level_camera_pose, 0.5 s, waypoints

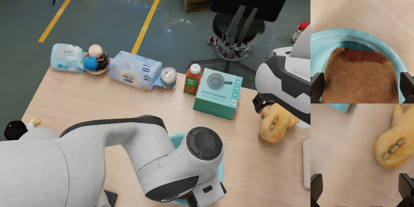R 358 729 419, 0 100 0, 98 0 18, 85. L 94 802 205, 1 100 2, -92 2 -40, 85. Camera 968, 0 86 51, 100 0 0
R590682355500600500598500518085 L524700301501600502408502460085

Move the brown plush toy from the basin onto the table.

R589682355500600500598500518085 L525702300500600500408501462085
